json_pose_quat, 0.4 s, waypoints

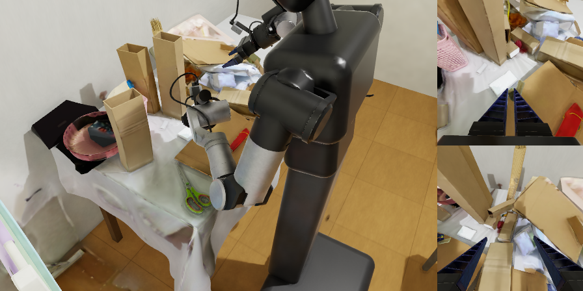R 433 -306 192, 77 25 -59, 28 -96 -4, 103. L 393 -24 94, 53 -56 -64, -72 -69 1, 14. Camera -185 788 928, 37 -61 -70, -86 -52 0
{"right": {"position": [0.433, -0.306, 0.192], "rotation": [0.082, -0.885, -0.115, -0.444], "gripper": 0.103}, "left": {"position": [0.393, -0.024, 0.094], "rotation": [0.170, 0.834, -0.354, 0.387], "gripper": 0.014}}

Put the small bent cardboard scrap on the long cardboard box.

{"left": {"position": [0.380, -0.176, 0.101], "rotation": [0.206, 0.792, -0.441, 0.369], "gripper": 0.000}}
